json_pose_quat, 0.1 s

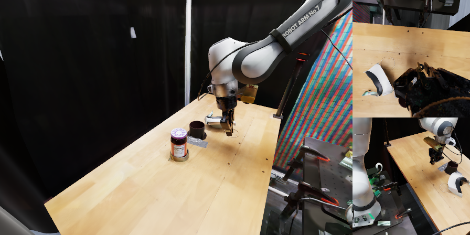R 493 142 121, -26 -5 -96, -17 99 -1, 20. Camera 351 655 486, 56 -65 -52, -77 -64 -1
{"arm": {"position": [0.493, 0.142, 0.121], "rotation": [0.134, 0.082, -0.987, 0.017], "gripper": 0.020}}

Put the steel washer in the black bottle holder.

{"arm": {"position": [0.540, 0.138, 0.126], "rotation": [0.100, 0.091, -0.991, 0.008], "gripper": 0.000}}
